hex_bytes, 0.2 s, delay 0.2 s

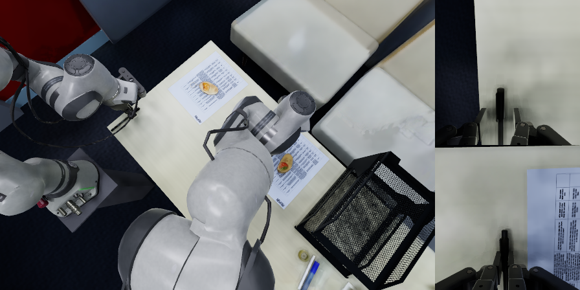R 204 836 198, 0 100 0, 70 0 -71, 11. L -357 827 298, -1 100 0, 68 1 -73, 39. Camera 852, 0 98 19, 100 0 0

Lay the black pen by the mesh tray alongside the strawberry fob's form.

7FF80180E800800800A818078017F9800800800906
